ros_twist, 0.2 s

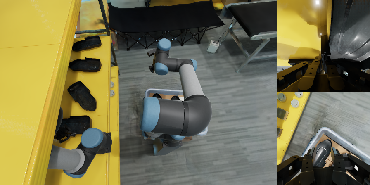R 455 -189 207, 16 7 -98, 40 -92 0, 34. L 70 441 56, 0 -71 -71, 100 -1 0, 4. Camera -180 -26 1044, 48 -2 -88, -9 -100 -2

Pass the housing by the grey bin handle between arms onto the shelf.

right_twist: {linear: {x: 0.000, y: 0.000, z: 0.000}, angular: {x: 0.00, y: 0.00, z: 0.00}}
right_gripper: {position: 0.034}
left_twist: {linear: {x: 0.000, y: -0.004, z: -0.009}, angular: {x: 0.00, y: 0.00, z: 0.00}}
left_gripper: {position: 0.000}
